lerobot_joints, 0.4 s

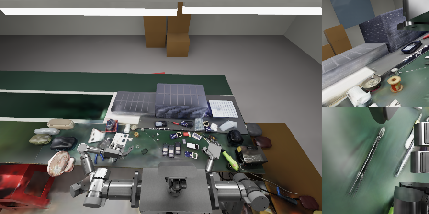R joints -133 100 -150 138 59 58 59, 351 -354 78, 25 4 -97, -53 84 -10, 27, tips -59 -72 132, -65 -106 130, -40 -121 127, -6 -90 64. L joints -81 -47 -129 91 -113 -125 -10, 362 426 119, 94 0 -35, 0 -100 1, 129, tips -62 47 147, -95 192 126, -74 219 119, -11 105 32. Camera -84 59 1220, 62 1 -78, 1 -100 -1
{"right_j1.pos": -133.5, "right_j2.pos": 100.4, "right_j3.pos": -150.0, "right_j4.pos": 138.0, "right_j5.pos": 59.0, "right_j6.pos": 58.3, "right_j7.pos": 58.8, "right_grip.pos": 22, "right_thumb_x.pos": -59.4, "right_thumb_y.pos": -72.2, "right_thumb_z.pos": 131.6, "right_index_x.pos": -64.9, "right_index_y.pos": -106.5, "right_index_z.pos": 129.8, "right_middle_x.pos": -39.7, "right_middle_y.pos": -120.6, "right_middle_z.pos": 126.6, "right_ring_x.pos": -5.5, "right_ring_y.pos": -89.8, "right_ring_z.pos": 63.8, "left_j1.pos": -80.9, "left_j2.pos": -47.1, "left_j3.pos": -129.2, "left_j4.pos": 90.6, "left_j5.pos": -113.1, "left_j6.pos": -124.9, "left_j7.pos": -10.2, "left_grip.pos": 100, "left_thumb_x.pos": -61.8, "left_thumb_y.pos": 47.0, "left_thumb_z.pos": 146.7, "left_index_x.pos": -94.7, "left_index_y.pos": 191.9, "left_index_z.pos": 126.1, "left_middle_x.pos": -73.6, "left_middle_y.pos": 218.6, "left_middle_z.pos": 119.1, "left_ring_x.pos": -11.0, "left_ring_y.pos": 104.8, "left_ring_z.pos": 32.3}

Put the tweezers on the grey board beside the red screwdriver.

{"right_j1.pos": -133.7, "right_j2.pos": 101.2, "right_j3.pos": -147.8, "right_j4.pos": 137.6, "right_j5.pos": 60.5, "right_j6.pos": 56.7, "right_j7.pos": 58.2, "right_grip.pos": 24, "right_thumb_x.pos": -59.3, "right_thumb_y.pos": -72.4, "right_thumb_z.pos": 131.5, "right_index_x.pos": -64.7, "right_index_y.pos": -106.1, "right_index_z.pos": 129.5, "right_middle_x.pos": -39.4, "right_middle_y.pos": -120.1, "right_middle_z.pos": 126.2, "right_ring_x.pos": -5.5, "right_ring_y.pos": -89.8, "right_ring_z.pos": 63.8, "left_j1.pos": -80.9, "left_j2.pos": -47.1, "left_j3.pos": -129.2, "left_j4.pos": 90.6, "left_j5.pos": -113.1, "left_j6.pos": -124.9, "left_j7.pos": -10.2, "left_grip.pos": 100, "left_thumb_x.pos": -61.7, "left_thumb_y.pos": 47.0, "left_thumb_z.pos": 146.6, "left_index_x.pos": -94.7, "left_index_y.pos": 191.9, "left_index_z.pos": 126.1, "left_middle_x.pos": -73.6, "left_middle_y.pos": 218.6, "left_middle_z.pos": 119.1, "left_ring_x.pos": -11.0, "left_ring_y.pos": 104.8, "left_ring_z.pos": 32.3}
